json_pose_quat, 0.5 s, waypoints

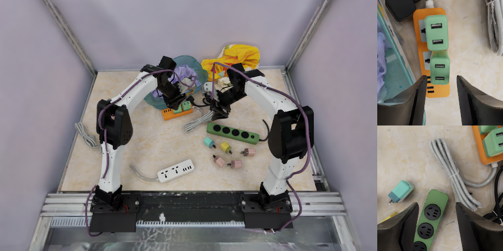R 351 -101 146, -6 74 -67, 100 7 -1, 51. L 435 65 99, 12 -45 -88, -96 -27 0, 38. Camera -112 -22 857, 49 3 -87, 0 -100 -3
{"right": {"position": [0.351, -0.101, 0.146], "rotation": [0.299, -0.624, -0.669, -0.270], "gripper": 0.051}, "left": {"position": [0.435, 0.065, 0.099], "rotation": [0.146, 0.773, -0.587, 0.191], "gripper": 0.038}}

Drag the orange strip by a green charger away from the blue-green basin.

{"left": {"position": [0.437, 0.057, 0.063], "rotation": [0.116, 0.794, -0.576, 0.154], "gripper": 0.000}}
